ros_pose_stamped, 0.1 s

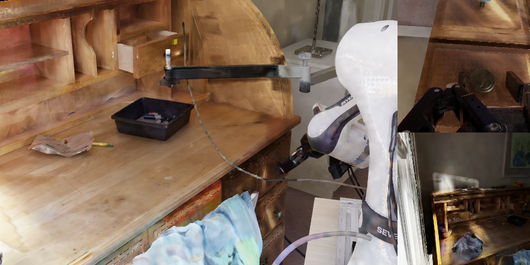R 228 -586 68, 60 -30 -74, 35 93 -9, 56. Camera 108 661 715, 26 -88 -40, -96 -28 0
pose: {position: {x: 0.2275, y: -0.5864, z: 0.0678}, orientation: {x: 0.149, y: 0.921, z: -0.106, w: 0.343}}
gripper: {position: 0.0559}

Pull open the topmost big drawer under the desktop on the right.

pose: {position: {x: 0.2287, y: -0.5884, z: 0.0665}, orientation: {x: 0.148, y: 0.920, z: -0.109, w: 0.345}}
gripper: {position: 0.0556}
